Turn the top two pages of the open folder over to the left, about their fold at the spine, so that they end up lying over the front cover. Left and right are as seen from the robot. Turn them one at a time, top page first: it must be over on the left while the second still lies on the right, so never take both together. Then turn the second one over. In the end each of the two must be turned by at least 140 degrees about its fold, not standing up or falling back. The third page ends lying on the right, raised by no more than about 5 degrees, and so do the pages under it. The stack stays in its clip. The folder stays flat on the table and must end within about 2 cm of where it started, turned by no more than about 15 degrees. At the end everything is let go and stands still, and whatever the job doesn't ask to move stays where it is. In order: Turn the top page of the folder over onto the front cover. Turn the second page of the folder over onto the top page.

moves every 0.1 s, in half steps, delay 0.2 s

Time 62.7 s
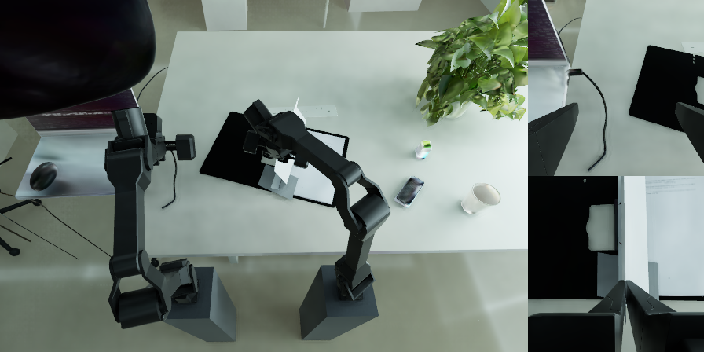C556 R509678387507589545595508470000 L432651379498564577600501502086

R475508508
R474510509499500496500
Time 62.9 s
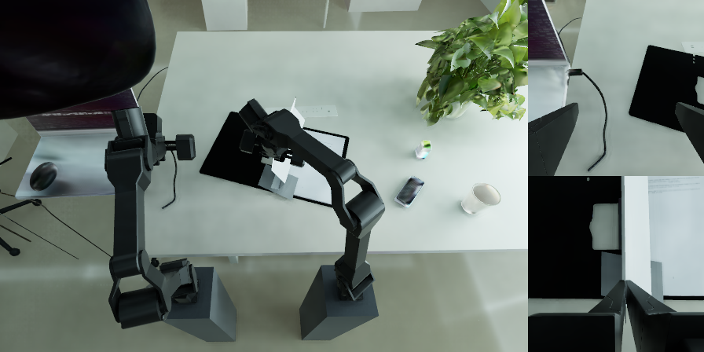C556 R506678388507590544595507471000 L432651379498564577600501502086

R474510509499500496500
R474510509
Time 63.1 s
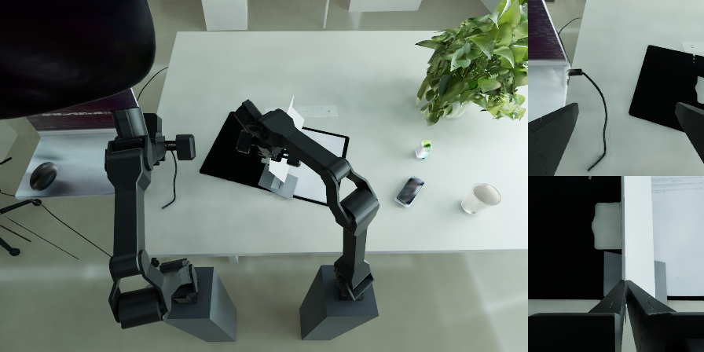C556 R504679389509589544595505470000 L432651379498564577600501502086

R472510508497500497500
R478508508
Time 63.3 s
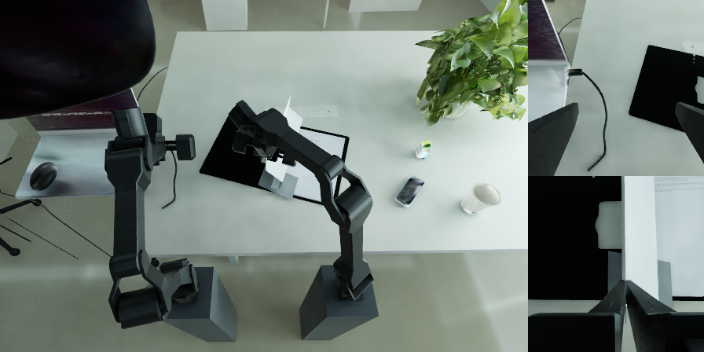C556 R501680390510589543595504470000 L432651379498564577600501502086

R480512507499500496500
R480516507
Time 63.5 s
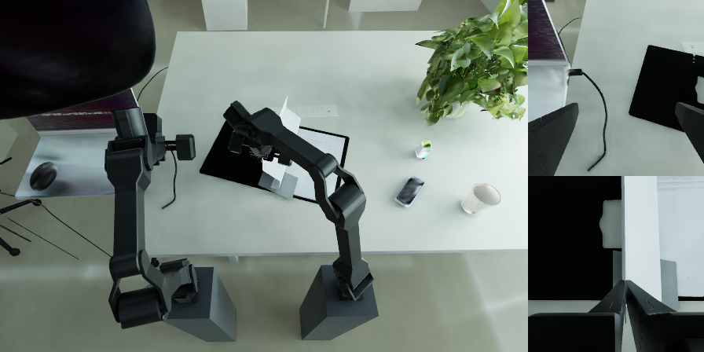C556 R499681391511590543595503470000 L432651379498564577600501502086

R477518507499500496500
R477518507
